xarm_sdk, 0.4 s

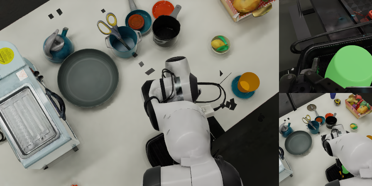R 280 -279 59, -73 27 -63, 35 94 0, 88. Camera 315 -61 1281, 19 -14 -97, -60 -80 0
arm.set_servo_cartesian([280.3, -279.2, 59.3, 180.0, -50.8, 159.5])
arm.set_gripper_position(850)

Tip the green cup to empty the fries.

arm.set_servo_cartesian([280.1, -279.1, 59.6, 180.0, -50.9, 159.5])
arm.set_gripper_position(463)
